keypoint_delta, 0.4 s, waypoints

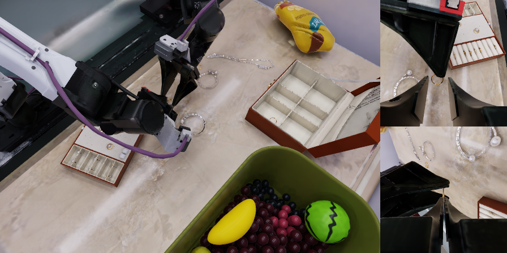R -63 526 336, 57 65 51, -40 76 -52, 1. L -53 535 353, -55 36 -75, -81 -1 59, 34. Camera 622, 0 89 45, 100 0 0

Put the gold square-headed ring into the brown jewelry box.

R500500500498503498502497502 L501500499503500499493500505
